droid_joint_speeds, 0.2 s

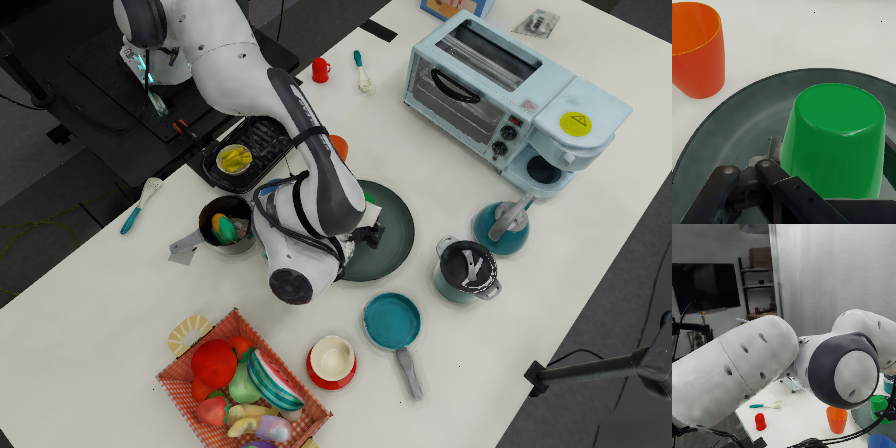R joints -10 68 -16 -53 55 84 43, 680 -28 60, -19 76 -62, 97 24 0, 71. Camera 926 -401 880, -29 35 -89, 76 66 1

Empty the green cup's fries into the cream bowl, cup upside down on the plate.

[0.00, 0.04, 0.00, 0.02, 0.00, 0.02, -0.01, 0.63]
